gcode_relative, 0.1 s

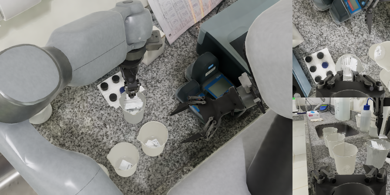R 269 -89 85, 31 84 -44, 94 -35 -1, 89. L 417 -40 132, 0 0 -100, -90 44 0, 23. Camera -8 238 1016, 38 -30 -87, -62 -79 0

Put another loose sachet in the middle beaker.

T1 G91 G1 X0.0 Y0.0 Z0.0 A0.0 B0.0 C0.0 S89.4
T2 G91 G1 X-10.9 Y11.0 Z0.9 A0.1 B0.0 C-0.2 S19.4
